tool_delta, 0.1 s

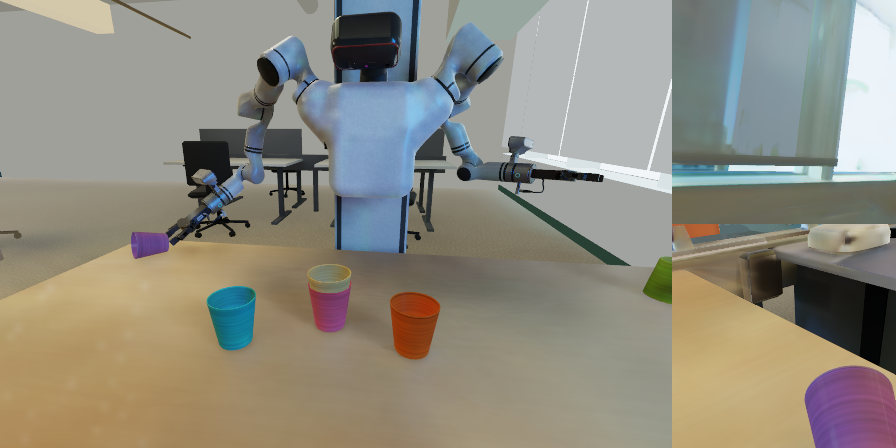R -490 301 903, -62 53 -58, -68 0 73, 63. L 645 108 799, 68 -2 -74, -73 -14 -67, 63. Camera 341, 0 28 96, 100 0 0

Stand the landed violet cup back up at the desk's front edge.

R500500509500500501501 L500500500500500500501
